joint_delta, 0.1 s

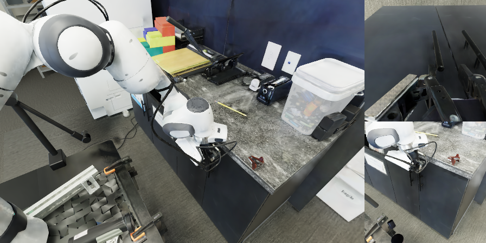R joints 22 54 -16 -102 50 167 -37, 672 32 287, 25 2 -97, -6 100 0, 37. Camera 291 -361 984, 39 63 -67, 85 -52 0

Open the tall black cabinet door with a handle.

R481595510601497501512499
